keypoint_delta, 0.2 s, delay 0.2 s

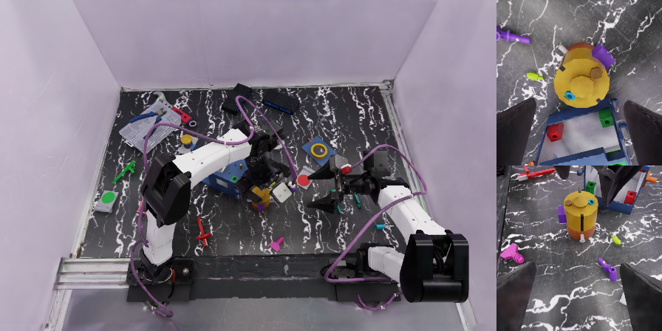R 175 816 385, -97 20 12, 12 1 99, 85. L 27 846 407, 27 92 -27, -73 1 -68, 86. Camera 962, -1 87 50, 100 1 0

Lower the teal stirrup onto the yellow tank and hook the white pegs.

R501494501499504499504511507 L491491504502499496502500509
